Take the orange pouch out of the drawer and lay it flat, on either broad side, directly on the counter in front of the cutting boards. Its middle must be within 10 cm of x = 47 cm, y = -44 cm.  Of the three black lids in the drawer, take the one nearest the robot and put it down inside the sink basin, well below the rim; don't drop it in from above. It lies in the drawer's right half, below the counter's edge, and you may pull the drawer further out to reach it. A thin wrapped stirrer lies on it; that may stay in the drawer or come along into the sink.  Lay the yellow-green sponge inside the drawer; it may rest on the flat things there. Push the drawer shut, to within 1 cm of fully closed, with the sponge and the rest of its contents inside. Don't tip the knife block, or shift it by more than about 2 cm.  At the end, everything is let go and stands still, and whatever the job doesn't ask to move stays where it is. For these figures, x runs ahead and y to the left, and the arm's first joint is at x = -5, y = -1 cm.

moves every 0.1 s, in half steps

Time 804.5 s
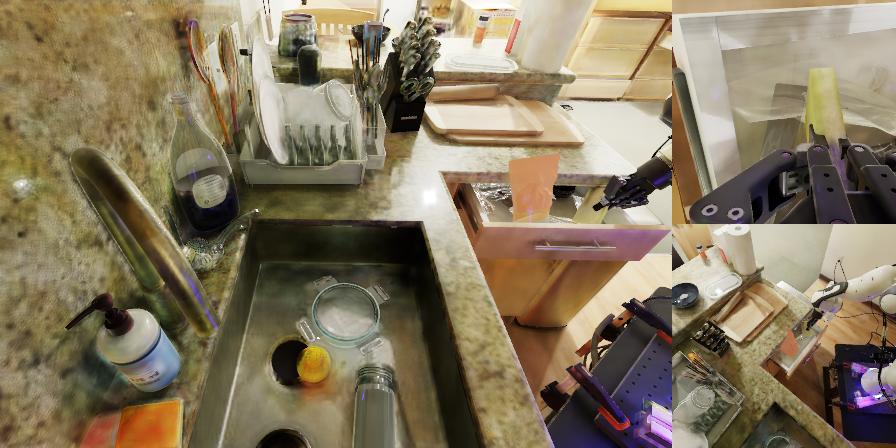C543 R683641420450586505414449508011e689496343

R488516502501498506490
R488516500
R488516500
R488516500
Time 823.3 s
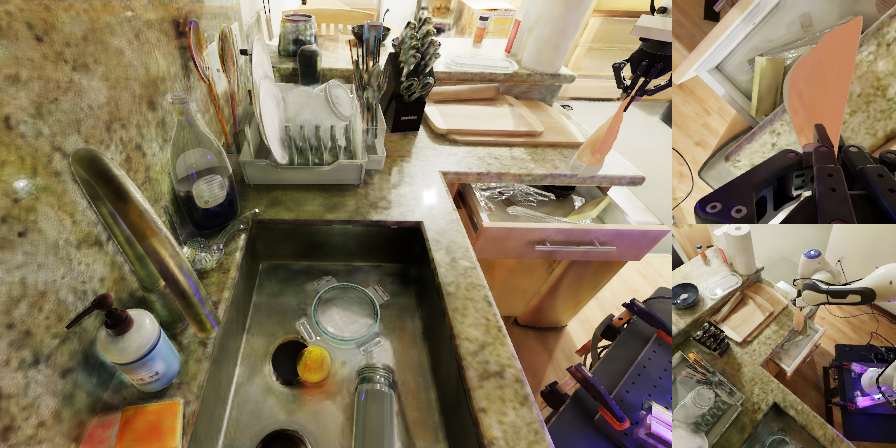C543 R669576433500600500425500566004e665475318

R579500545500454500496
R579498545498454500496
R579498545498452500496
R581498547498452500496
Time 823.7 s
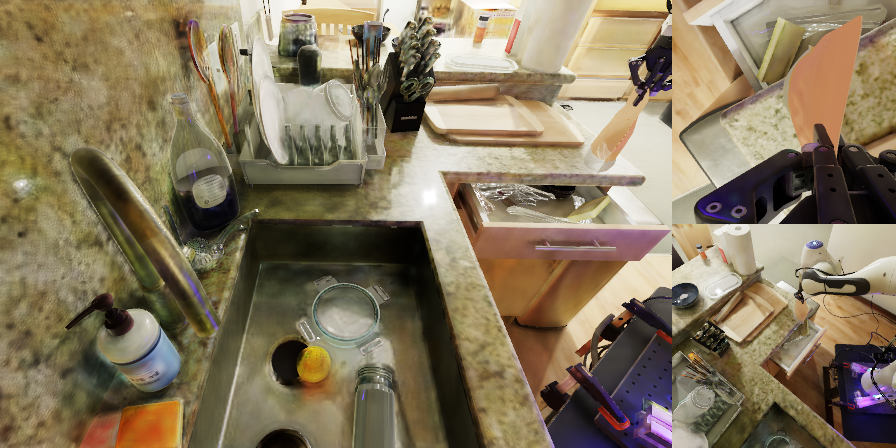C543 R681575439500600500411500546004e667478324

R581500547498454500496
R581502547498454500496
R579502547500456500496
R571510547500458500496
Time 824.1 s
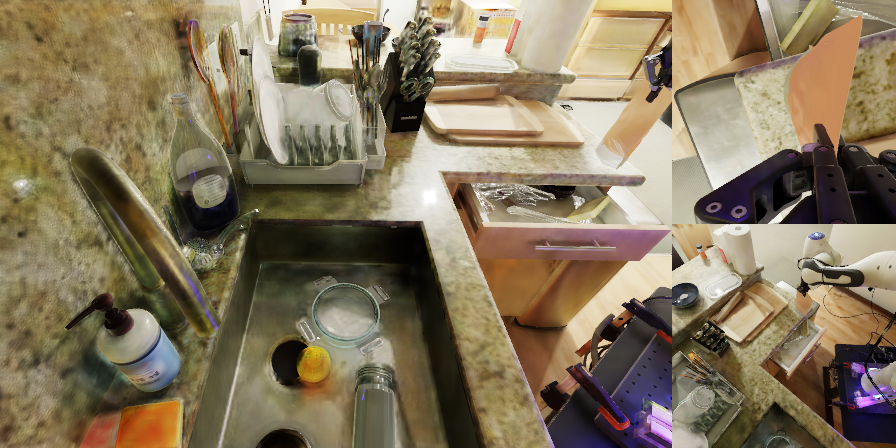C543 R694575445501600500403500524004e670481330

R562518544500460500496
R524530534498472498496
R490538526497484496496
R456536518499492494496
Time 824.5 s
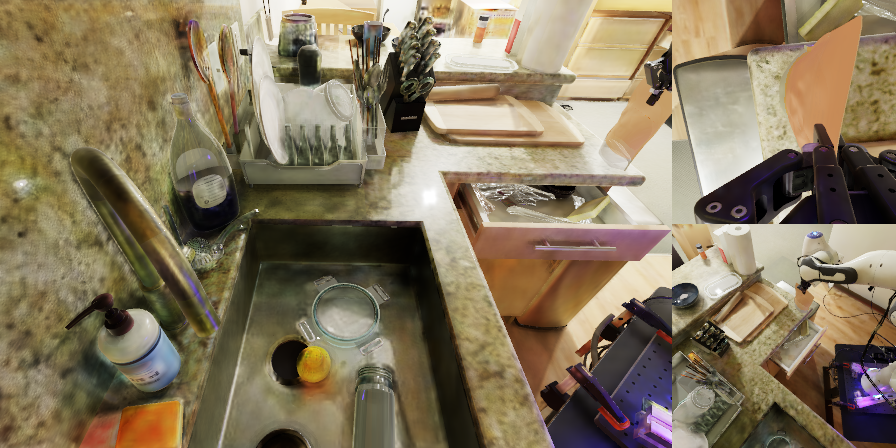C543 R698579449501600499401501511004e672485335

R438528517500496490496
R432520516501498484496
R431520514501500480496
R433522511502502477496
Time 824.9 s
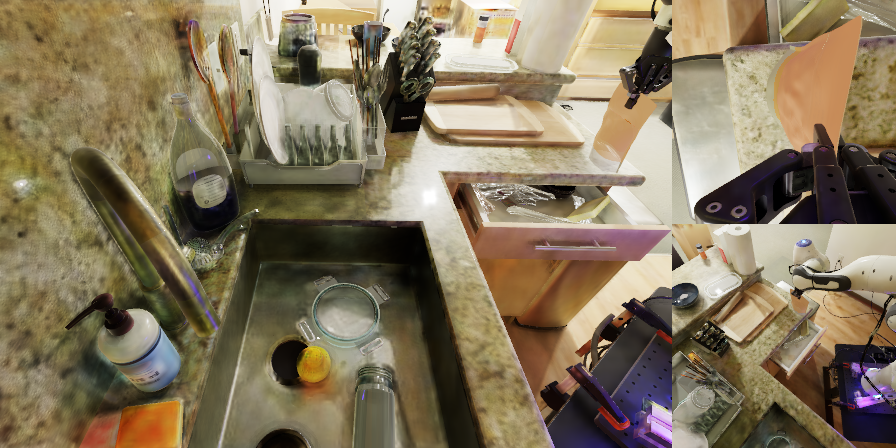C543 R687582451506600497400506508004e668486337

R435526511502504475496
R439530510504504473496
R439534508504504473496
R439542508501504471496
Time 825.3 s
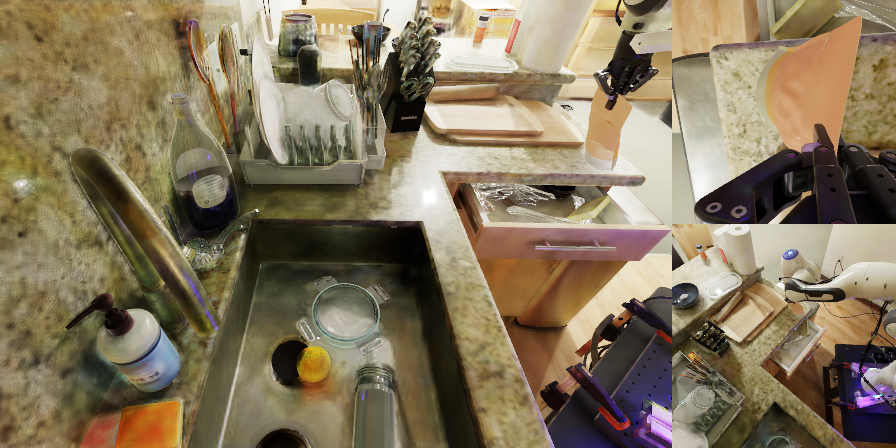C543 R676584452517598497402517508004e663487338

R439548508501502471496
R442556508501502471496
R449560509501504471496
R455562512501504471496
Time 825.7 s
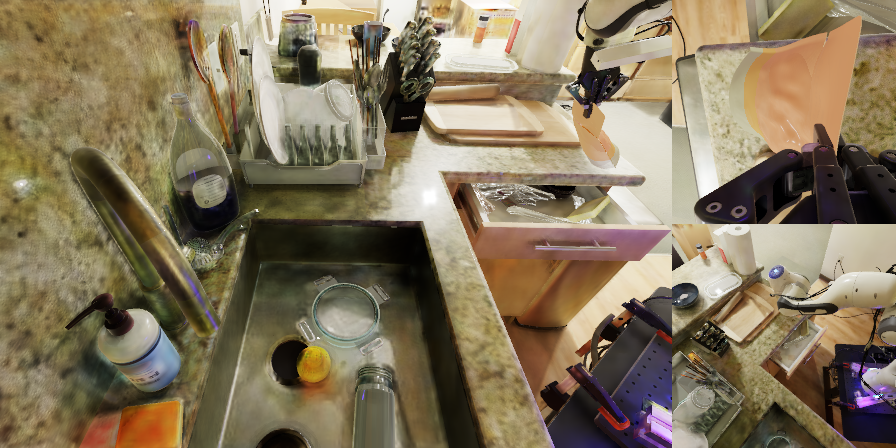C543 R665590452529596497405529507004e657489341

R458562513501504469496
R462562515499502470496
R464562514499502470496
R468562514501504471496
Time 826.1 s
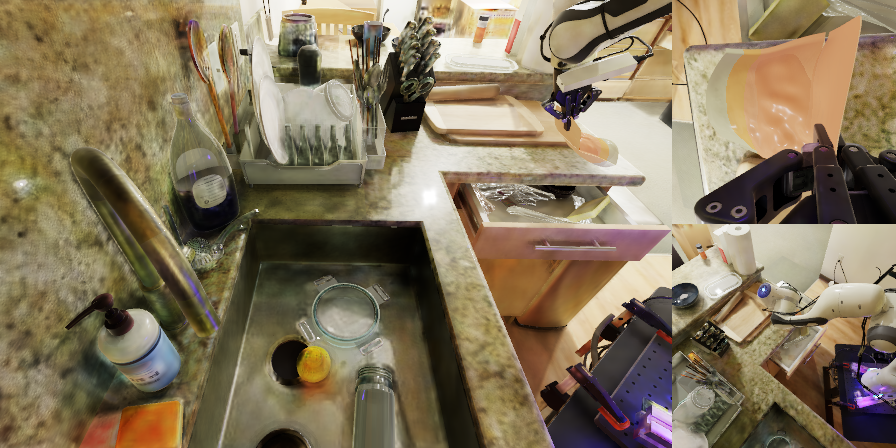C543 R658599452540591495409541506004e651495345

R474562515501504471496
R484546513502502477496
R490542512503502481496
R494536511503502483496
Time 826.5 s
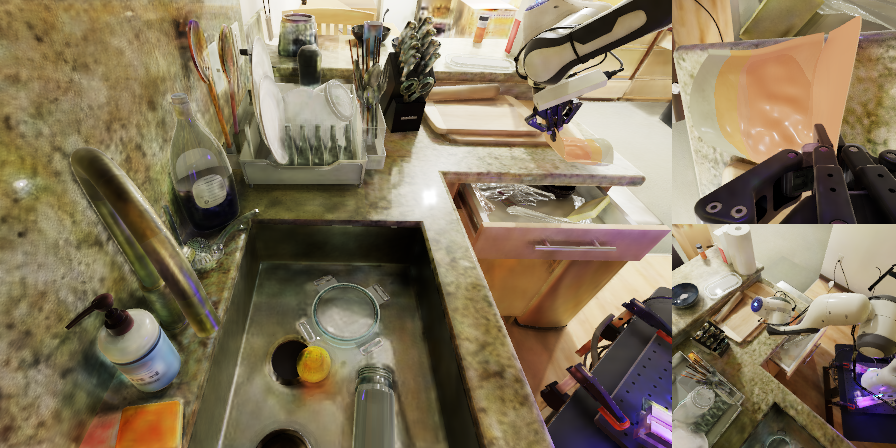C543 R654607453548587494413549506004e646501349

R497532509503502483496
R497530509501502484496
R497522509502502487496
R499520508502502489496
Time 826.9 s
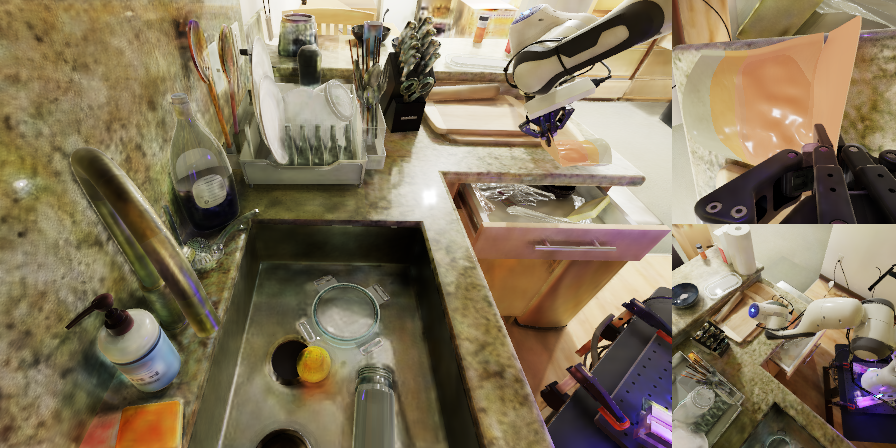C543 R652611453552585494415553506004e643505351

R499518508504502489496
R501518506504502489496
R499520504504502489496
R499522504502500489496
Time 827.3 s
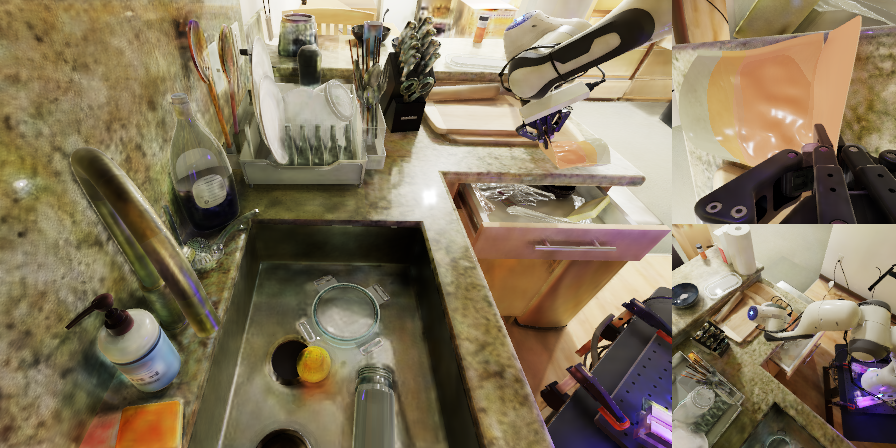C543 R652613454554584494416555507004e642507352

R501518504502500489496
R501514504503500491496
R503510504503502493496
R503508504503502493496
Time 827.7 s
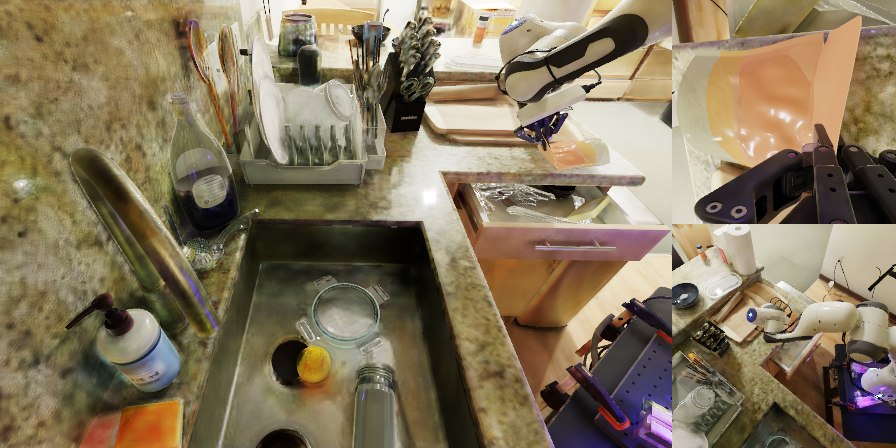C543 R652614454556583493417556506004e641508353

R503508504503502495496
R503508504503502495496
R502508502
R502508502
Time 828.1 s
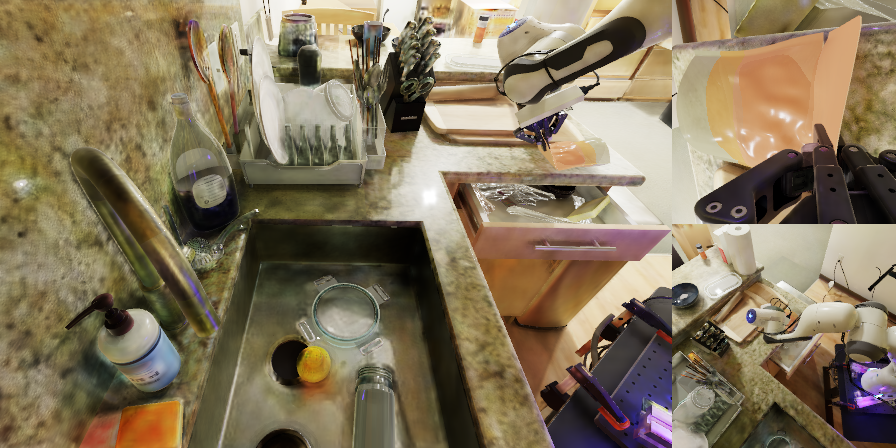C543 R652614454557582494418557507004e641508353

R500506502
R500504500
hold
hold
hold
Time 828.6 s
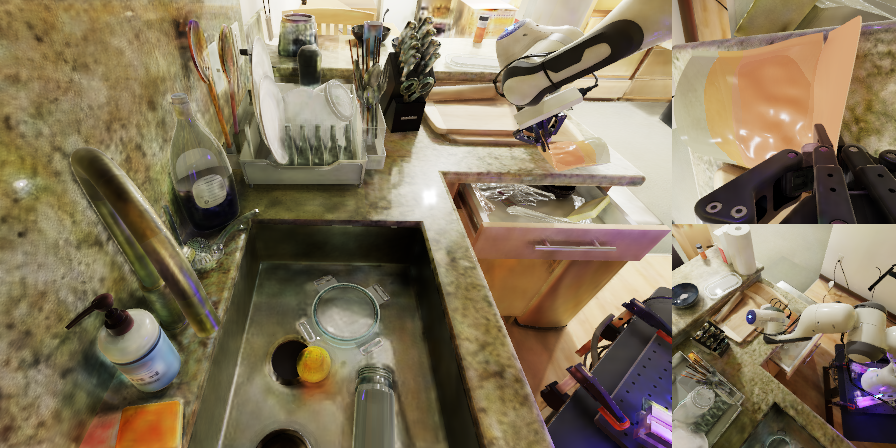C543 R652615454558582494419558508004e641509353

R500500500500498500540
R500500500500498500540
R500498500500498500540
R500498500500500500536
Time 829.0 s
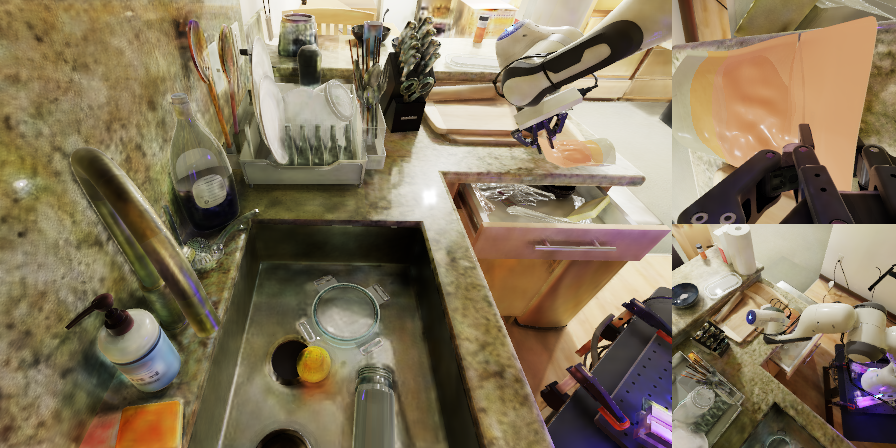C543 R652615454558581494419558508032e641509353

R500498500502500500527
R500496500502500500516
R500498500502500500507
hold
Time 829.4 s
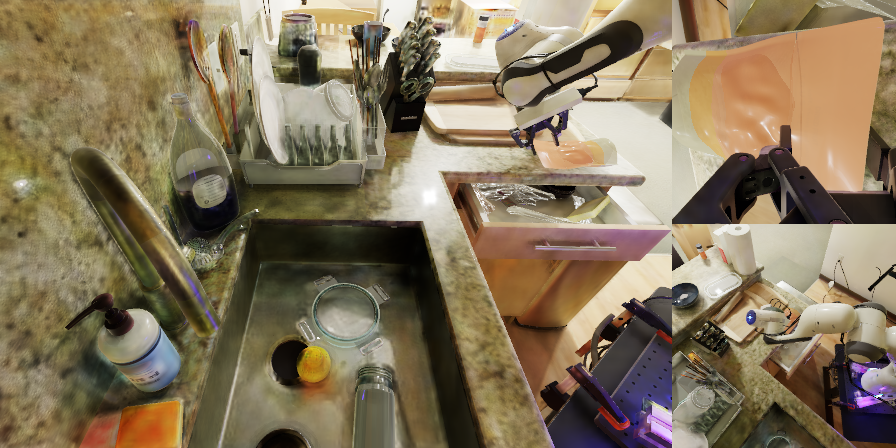C543 R652615454558581494419558508054e641509353

hold
hold
hold
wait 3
R489482496
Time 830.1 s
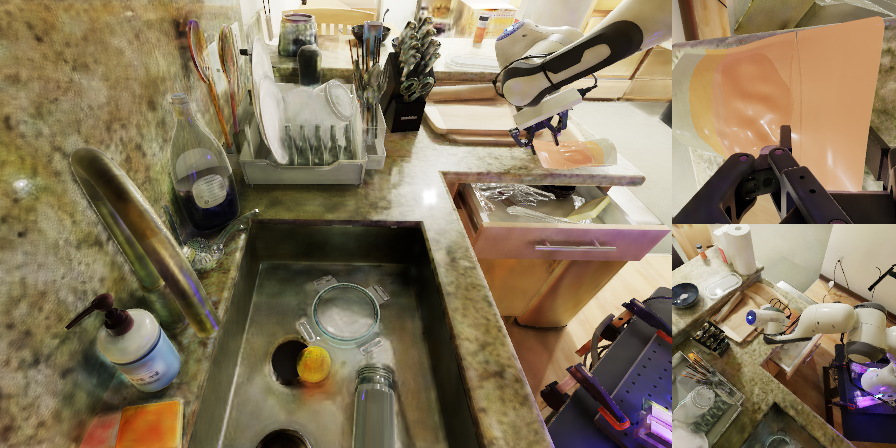C543 R652615455558581495419558508054e641509353

R479464493
R467440485500500502500
R462422478499502504500
R486430454502512514500
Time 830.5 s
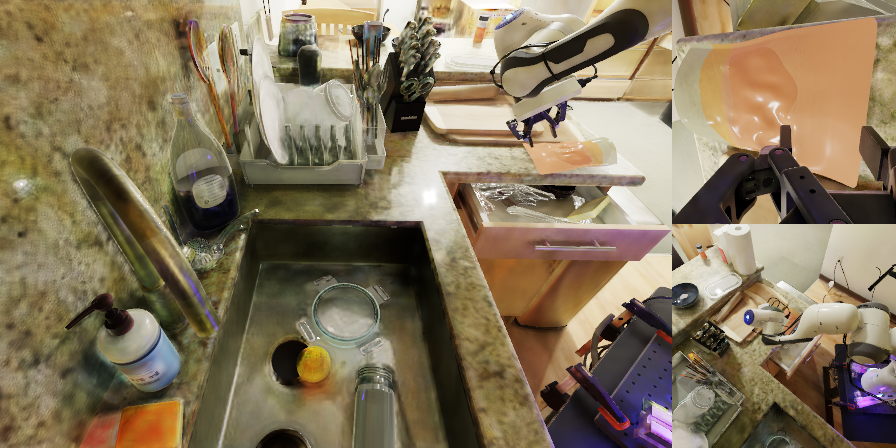C543 R647608455557582497418557509054e641505351

R513448433506522523500
R543476418509528531500
R561498415512528536500
R568512411515528538500
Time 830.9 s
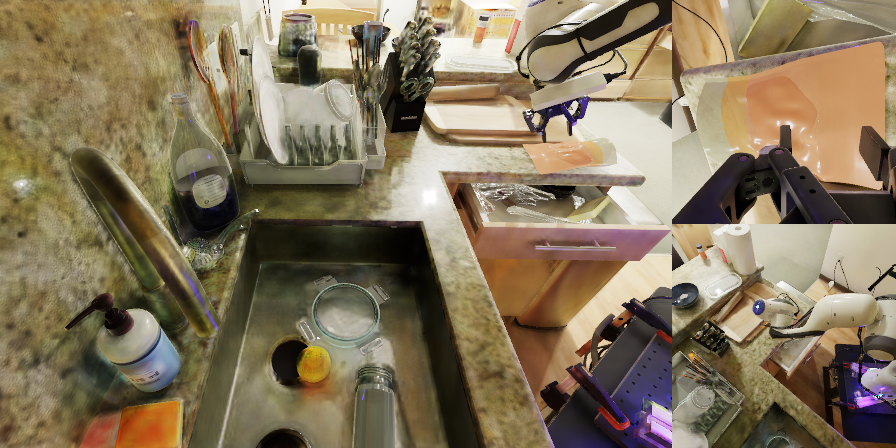C543 R653604448546588497414546522054e646495344

R566516410515528540500
R562514408517528540500
R558510411517528538500
R556508413517528538500
